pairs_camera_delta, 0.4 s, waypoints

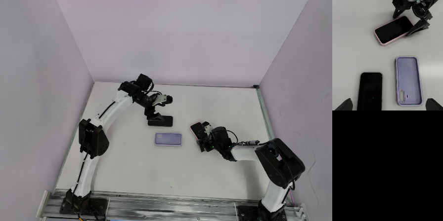R 219 156 1075, -31 -11 95, -89 37 -25, 94. L -19 8 975, 67 44 59, -3 82 -57, 88. Camera 992, 0 -56 -83

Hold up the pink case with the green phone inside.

R: position x=+0 y=+0 z=+0 rotation rx=+0.1 ry=-0.2 rz=+0.0 grip=-3 | L: grip=+2
